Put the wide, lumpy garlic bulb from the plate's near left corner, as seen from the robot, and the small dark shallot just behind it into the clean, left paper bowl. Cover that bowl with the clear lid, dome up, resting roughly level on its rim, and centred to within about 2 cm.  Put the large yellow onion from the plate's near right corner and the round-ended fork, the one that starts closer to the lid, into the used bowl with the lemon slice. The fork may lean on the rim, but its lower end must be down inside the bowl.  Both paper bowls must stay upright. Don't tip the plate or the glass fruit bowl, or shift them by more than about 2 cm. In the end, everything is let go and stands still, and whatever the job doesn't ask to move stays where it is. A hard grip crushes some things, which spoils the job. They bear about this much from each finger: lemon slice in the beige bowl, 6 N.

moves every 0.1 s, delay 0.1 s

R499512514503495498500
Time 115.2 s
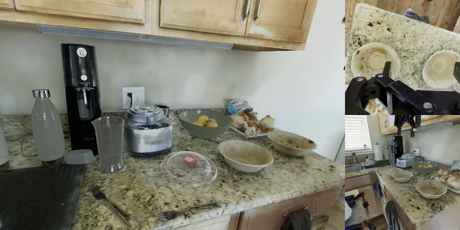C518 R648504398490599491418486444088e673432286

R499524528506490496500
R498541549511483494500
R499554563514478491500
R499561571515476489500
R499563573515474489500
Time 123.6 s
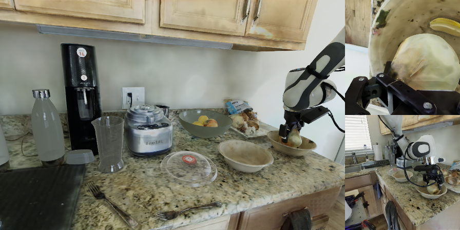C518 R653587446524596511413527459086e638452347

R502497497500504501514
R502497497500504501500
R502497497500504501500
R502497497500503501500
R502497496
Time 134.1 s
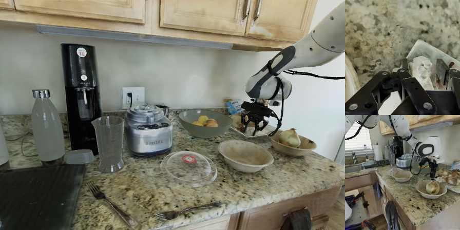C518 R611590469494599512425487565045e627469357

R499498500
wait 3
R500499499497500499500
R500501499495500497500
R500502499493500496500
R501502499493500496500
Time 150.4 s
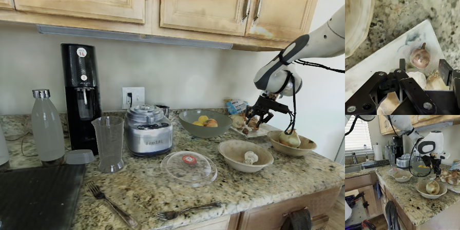C518 R614580473482596522404478518052e635462356

R501499501499503501500
R502500500
hold
hold
hold
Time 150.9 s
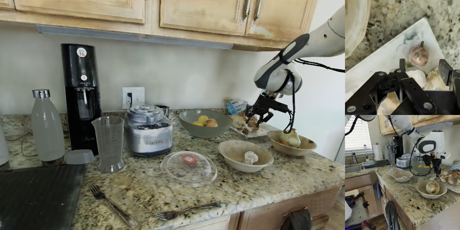C518 R614579474482596521405477521052e635462356

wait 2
R497511505499500499500
R495521510497500498500
R494527513497500497500
R494529515497500497500
R496527514498500497500
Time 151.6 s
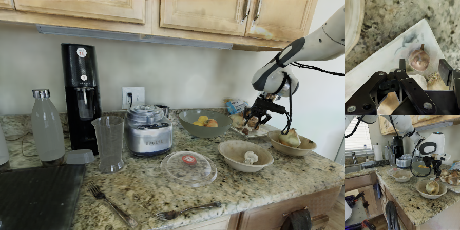C518 R612585475483597518405479522052e634466359

R497524512
R499518509
R499513507
R499509506
R499506505
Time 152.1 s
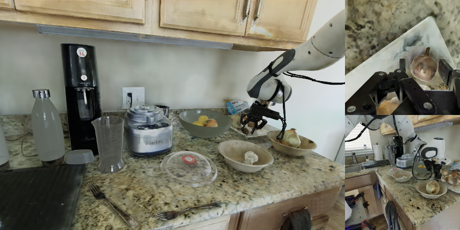C518 R612592477485597517405481523052e632473363

R498504504
R498503503
R498502502
R498501502
R498500502501500501460
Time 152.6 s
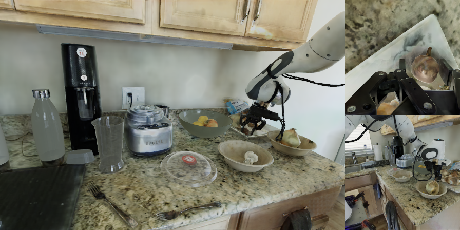C518 R611594478485597517404481523052e632474363

R498500502501500501460
R499500501501500500460
R499500501501500500460
R500500501501500500463
R500499501501500500463
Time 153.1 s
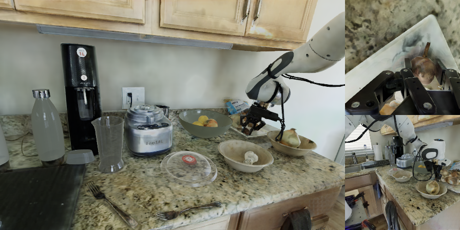C518 R611594478484597517405480523038e632475364

R500500501501500499463
hold
hold
hold
hold
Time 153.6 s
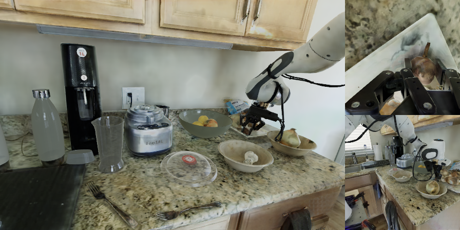C518 R611594479484597518405480523038e632474363

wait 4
R503482494502500501490
R505465488505500502490
R505443473508498503490
R503426457509496504490
R489435433505488502490
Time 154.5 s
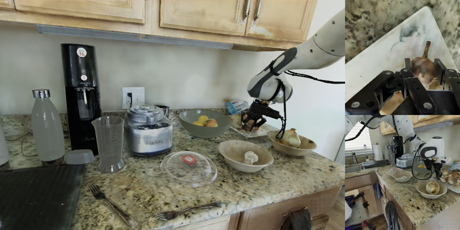C518 R612584479484595526405478522038e633467358

R477450413501482499490
R468468400499478496490
R465480397498476494490
R463487399498474493490
R463489404498472492490
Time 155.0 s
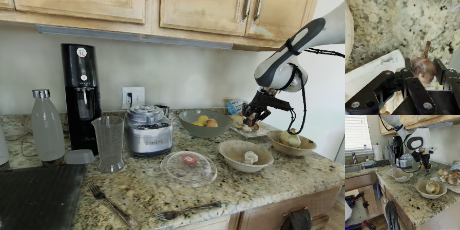C518 R597571450482596522402482499038e635449341

R462490409498469491490
R460492413498467491490
R458495417498465490490
R456497419497464490490
R465512433497470491490
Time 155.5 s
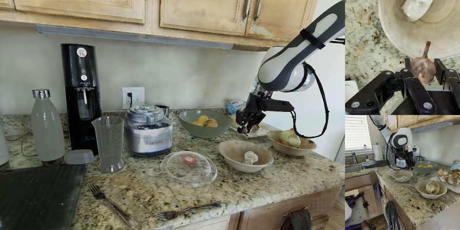C518 R580571423487598516407493464038e635442329

R474525446497476493490
R490540468497485496490
R501551485498491497490
R506548498499495499490
R506542502499497500490
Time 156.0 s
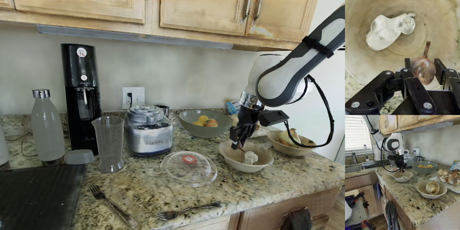C518 R571583406492599511417499444038e630444328

R503531503
R501522503
R499514503
R498510504
R498505504499498501514
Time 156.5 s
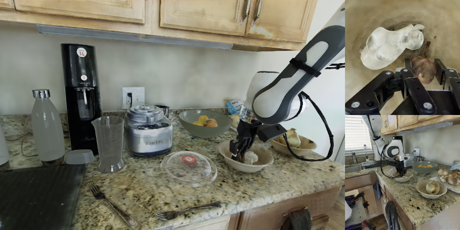C518 R572593406492599511417500444038e625448332

R498502504499498501514
R499501504499498501514
R499500504499498501508
R500501503
R500501502
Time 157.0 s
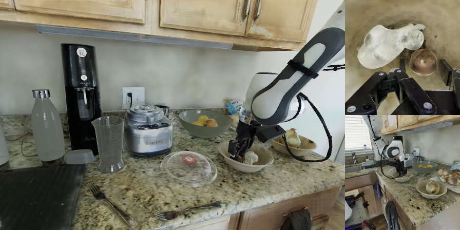C518 R571593406492599511418499443052e625449332

hold
hold
hold
hold
hold
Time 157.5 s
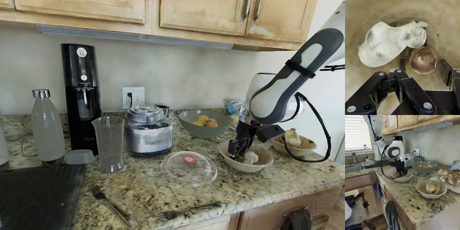C518 R571594407491599510419499442052e625449333

hold
hold
hold
hold
R502481498
R504462497
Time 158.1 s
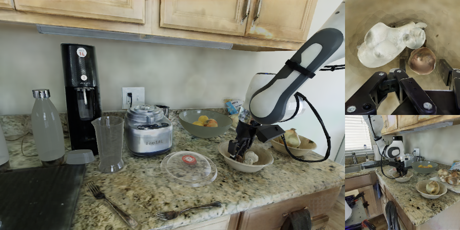C518 R571593407491599510419498442052e626448332

R502441489501498501484
R501425481501495501484
R490438463502485503486
R481459448503477504500
R474482436503469505500
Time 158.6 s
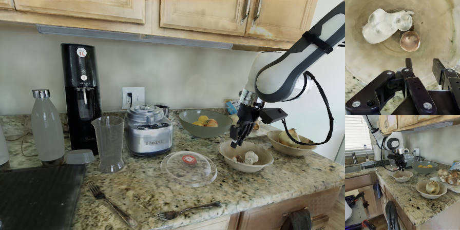C518 R567575404488599509424497435036e633442326

R469497432504465506500
R465502435504464507500
R464503439505464508500
R464501442506464508500
R464500443506464508500
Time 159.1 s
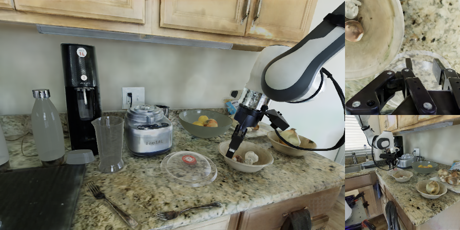C518 R551574378476597502464493407036e635438319

R464499444506464508500
R464500446506464508500
R464501448506464508500
R463503450506465508500
R468504461506471507500
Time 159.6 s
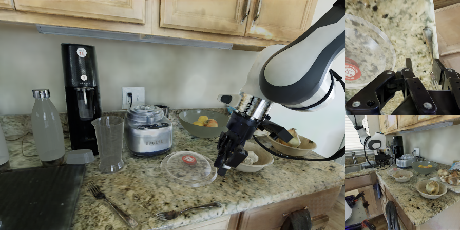C518 R537573356468594492507494400036e633439316

R472505471505476506500
R482505487504486504500
R490504499503493503500
R496504505503498502500
R498503507
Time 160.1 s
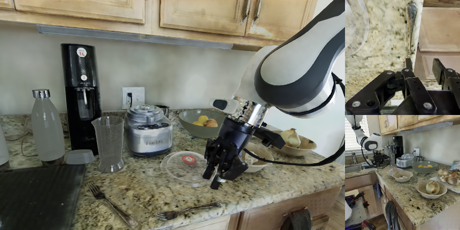C518 R529574345465593486532498405036e630440316

R499503506
R498502505
R499502503
R500502502
hold
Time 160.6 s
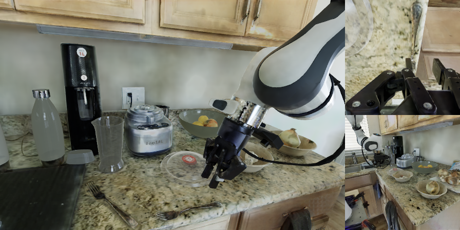C518 R528574347464593488532500405036e630440316

hold
hold
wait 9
R496510499500500500491
R491522498500500500491
R486533497500501500493
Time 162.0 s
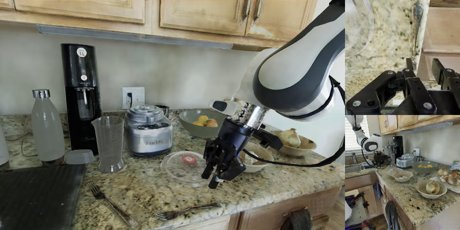C518 R528575347464593489532501405030e628441317

R482541497
R478541498
R476539499
R476533500
R478528500
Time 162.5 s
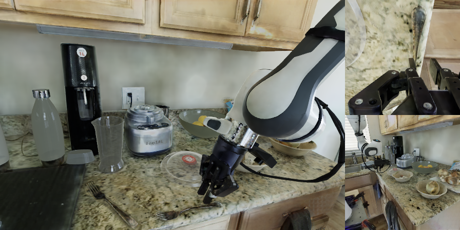C518 R526587345465593489531501405027e621446322

R480522500
R483517499
R485513499
R487510499
R488508500
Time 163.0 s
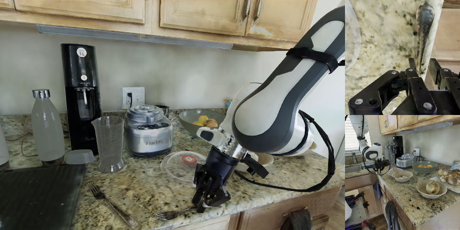C518 R522594345465593489531500405027e616452325

R489507500
R489506500
R490505500
R491504500500501500474
R491504500500501500474
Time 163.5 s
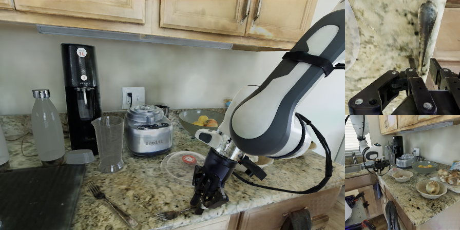C518 R522595345465593489531500405026e615453326

R491503500500501500476
R493503501500501500486
R496503501499501500493
R499503501499501500493
R501503501499501499493
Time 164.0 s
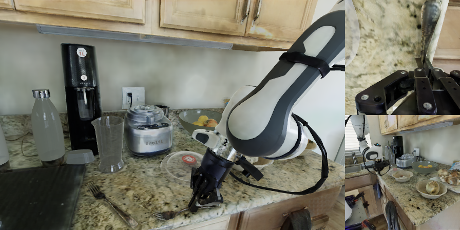C518 R519595345464593489531501405008e614453326

R502503500
R502503500
R502503499
R502503499
R502503499
R503503499
R503503499
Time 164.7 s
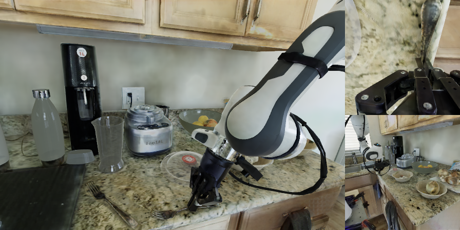C518 R519595345464593489530501405008e615452325

R503503499
R503503499
R503503499
R503503499
R503503499
R508484498
R514465498
R522438498
R530412497
R545399502501500500493
R560398506501501499493
R579418518501509495493
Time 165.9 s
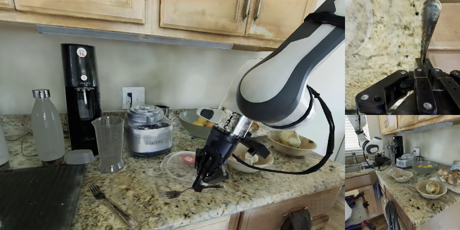C518 R524573348464592488529499404008e627443318

R593440529500516490493
R600465538499520488493
R601481542498521487493
R599490543498521488493
R595493543498521488493
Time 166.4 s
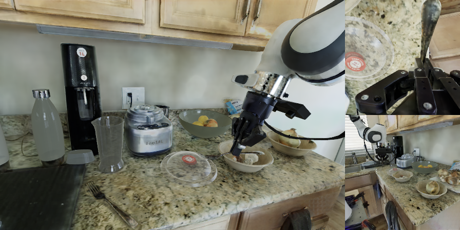C518 R555560364473596492506494400008e648433308

R593493543499521489493
R591492542499521489493
R589491542499521489493
R588491542498521489493
R587491542498521489493
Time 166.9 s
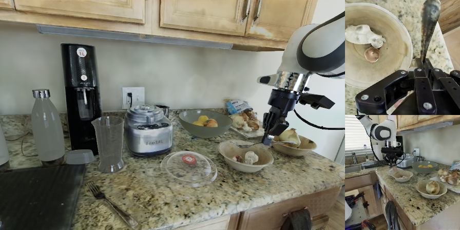C518 R587560384485599495477491403008e655432307

R586491542498521488493
R584491544498521488493
R582490546498521488493
R580492548498521488493
R580494550497520488493
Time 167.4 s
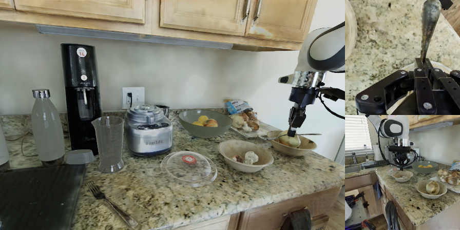C518 R620559401498600494450494413008e658432311

R579496551497521488493
R579498552496521488493
R566513545497518489493
R553527538497514491493
R530543523498508494493
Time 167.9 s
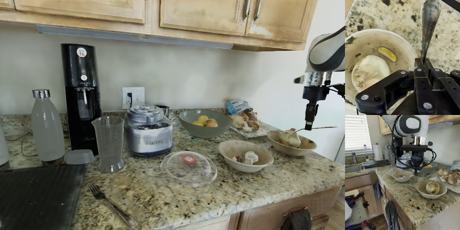C518 R648562418508599490430498429008e657435322

R513553514499504496493
R503546508
R499536506
R498522505
R496512505
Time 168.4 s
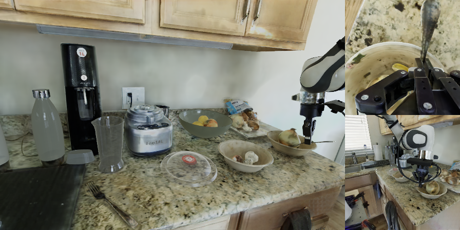C518 R653580420512599487427500431008e654440335

R495505505
R495502505
R495500504
R495499503
R495498503501500501514
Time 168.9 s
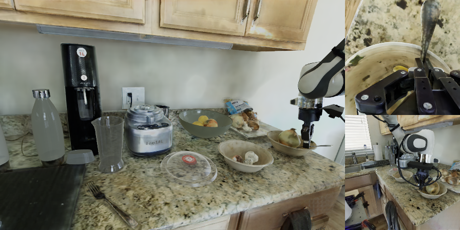C518 R653583421512598488427500431008e653442338

R495496503501500501512
R494496503501500501512
R495496502
R495496501
R496496500
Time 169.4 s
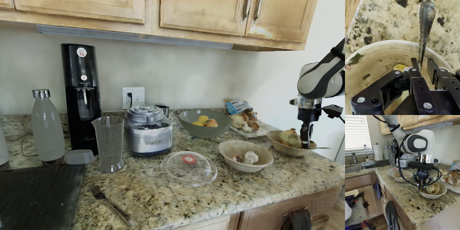C518 R652583422512599488428501431020e653442339

R498496500
R500497499
R501497499
R500497499
R500497499
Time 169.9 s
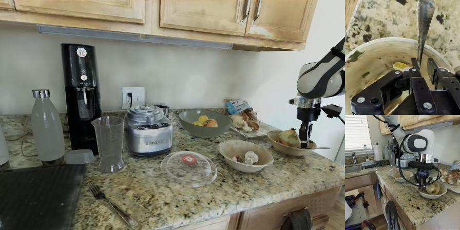C518 R652583422512599488427500431020e653442339

R499498498
R499499498
R500500497
R500500497
R500500497
R500500497
R500500497
R500500498
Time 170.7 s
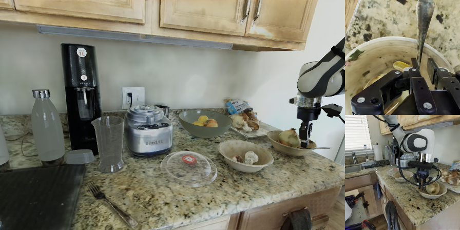C518 R652582422511599489427500431020e653442338

hold
hold
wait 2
R498483502
R496467504
R482455504501501501540
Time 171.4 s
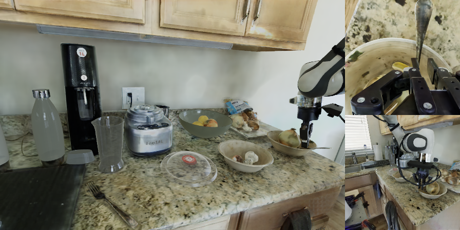C518 R652580421511599488427500431020e653441336

R468449505503502501540
R443464502505504502540
R424481497506506503540
R412497494506507504540
R408506492506507504540
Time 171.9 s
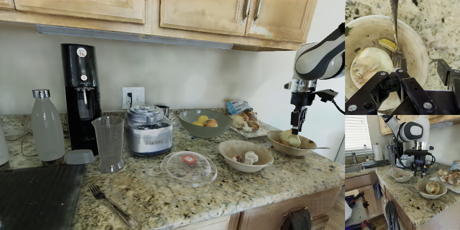C518 R631566421507599493424501435057e652437328

R408509494507508505531
R409511497508508505523
R410512498508509505514
R409512500508509505505
R407512502507509505500
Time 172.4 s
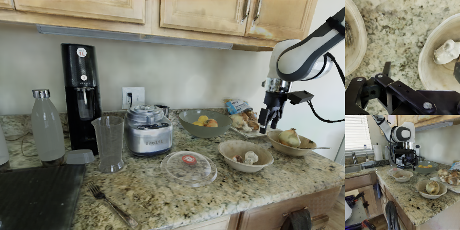C518 R600567416502600501419502441089e646438327

R406512505507509505500
R405512506508508505500
R404513507508508504500
R404514507508508504500
R403514507509508504500
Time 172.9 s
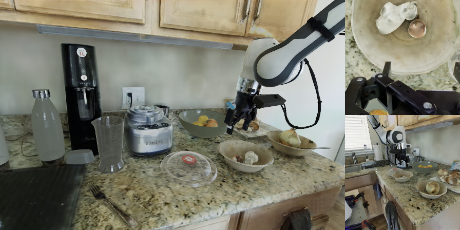C518 R563568411495599510413500451089e634443329

R402516508509508504500
R401517508509508504500
R405530513508507503500
R409542518507506502500
R426551524506504501500
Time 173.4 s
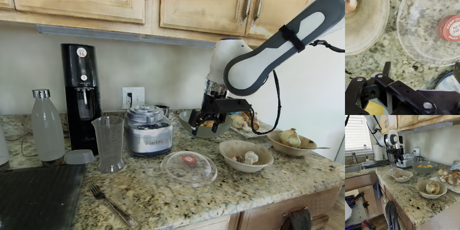C518 R532570408490598518409499458089e621451332

R442556527504502499500
R463544526504501499500
R478529523503500499500
R487516518503500499500
R492508513503500499500
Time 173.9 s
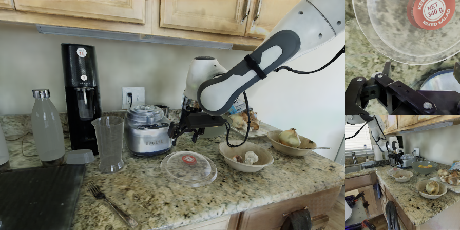C518 R516583411490598520408498461089e609466337

R494506510503500499500
R496508508502500498500
R497509506
R498508504
R498505502
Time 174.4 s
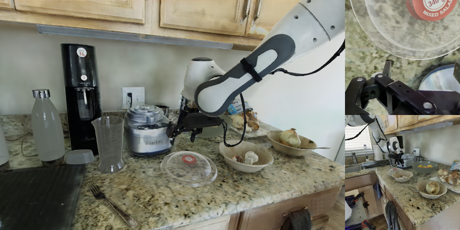C518 R515584414490597522408500461089e607468338

R499502501
hold
R501497499
R502498499
R502498499
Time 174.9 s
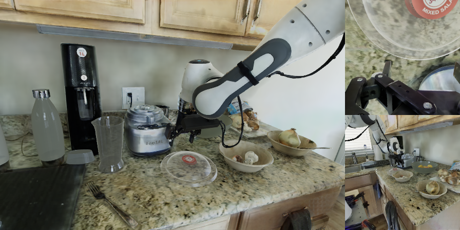C518 R514585415491597522408500461089e606470338

R502499498
R502499498
R502499498
R502499498
R502499498
R502499498
R502499498
R502499498
R502499498
R502499498
R501499499
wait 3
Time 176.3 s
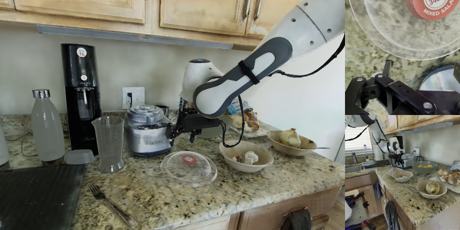C518 R515585414491597522408501461089e606470338

hold
R497512503
R494523506
R494532506
R493538507
R496531496
R500521484502499502500
R505511472502499502500
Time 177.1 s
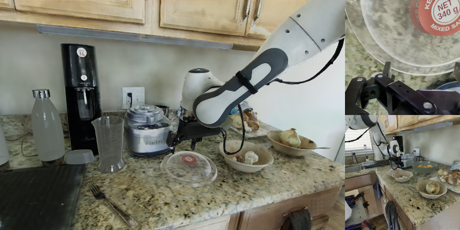C518 R516594412493598521408501461089e605471338

R511505463
R517500457
R521500454
R523498455
R524496456
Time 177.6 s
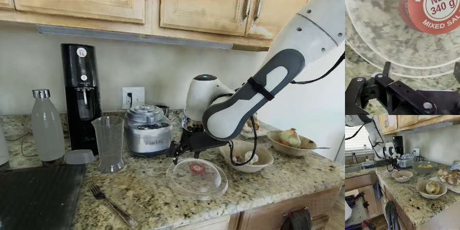C518 R520596397492597521408501460089e606466332

R524495458
R523495459
R519495466
R515495473
R512496479
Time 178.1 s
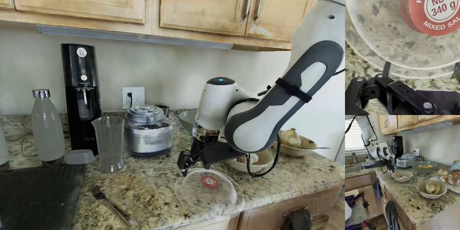C518 R527596382493598521408502460089e608458325

R510496482502500503500
R506496489502500503500
R502497495
R499497500
R497497504
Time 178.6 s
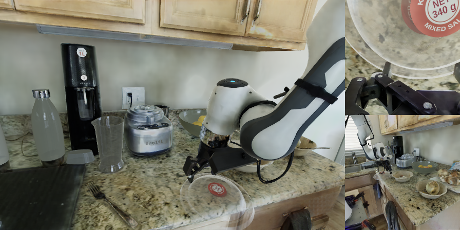C518 R531596376492597521408501460089e610455322

R496497505
R495497505
R496498504
R497499502
R498500501
